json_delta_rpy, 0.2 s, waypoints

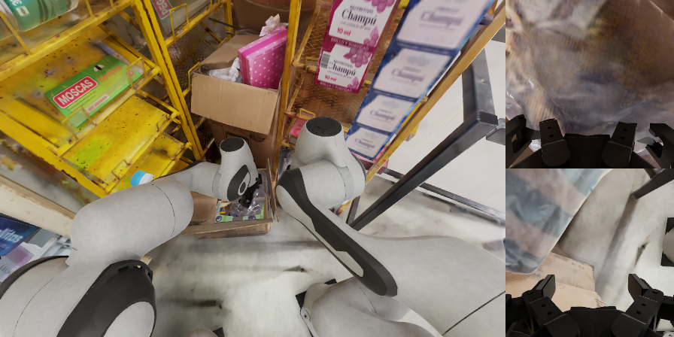R 325 -222 314, -1 -1 -100, -100 -2 1, 85. L 425 -111 171, -13 -17 -98, 67 -74 4, 55. Camera 93 16 952, 50 -18 -84, -34 -94 0

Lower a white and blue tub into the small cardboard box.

{"left": {"position": {"x": 1.3, "y": -1.7, "z": -5.4}, "rotation": {"roll": -0.1, "pitch": -0.3, "yaw": 0.2}, "grip": 0.18}}
